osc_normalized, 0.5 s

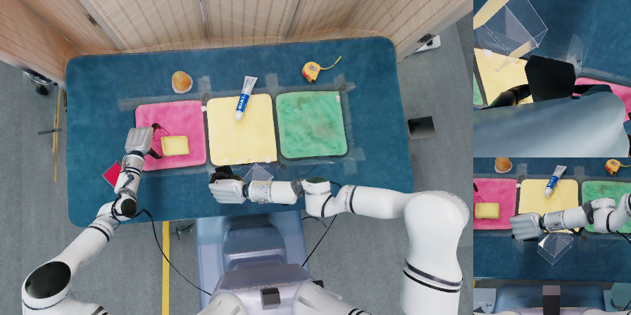R 343 80 147, 28 -1 -96, -22 97 -7, 54, tips -11 88 133, -21 132 150, -26 80 94, -40 82 78, -56 83 70. L 508 322 76, -1 -43 -90, 100 -4 0, 101, tips 17 70 144, 29 160 145, 28 78 83, 42 83 73, 66 78 80. Camera 330 49 884, 11 -1 -99, -10 -99 0

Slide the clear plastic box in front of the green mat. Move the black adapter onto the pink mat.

[-0.128, 0.217, -0.216, 0.007, 0.012, 0.087, 0.37, 0.000, 0.000, 0.000, 0.000, 0.000, 0.000, 0.000, 0.000, 0.000, 0.000, 0.000, 0.000, 0.000, 0.000, 0.000, 0.000, 0.000, 0.000, 0.000, 0.000, 0.000, -1.00, 0.000, 0.000, 0.000, 0.000, 0.000, 0.000, 0.000, 0.000, 0.000, 0.000, 0.000, 0.000, 0.000, 0.000, 0.000]
